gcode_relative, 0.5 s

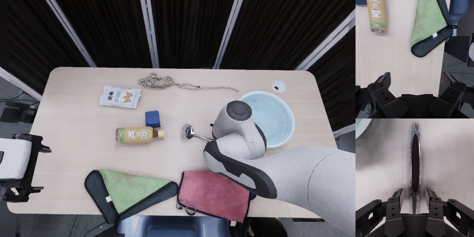R 542 -137 18, 0 -1 -100, -98 17 0, 37. L 330 360 318, 2 1 -100, -99 -15 -2, 85. Camera 320 12 793, 37 4 -93, 12 -99 1

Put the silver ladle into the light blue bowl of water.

T1 G91 G1 X-1.8 Y1.1 Z2.4 A0.3 B0.0 C-0.2 S0.1
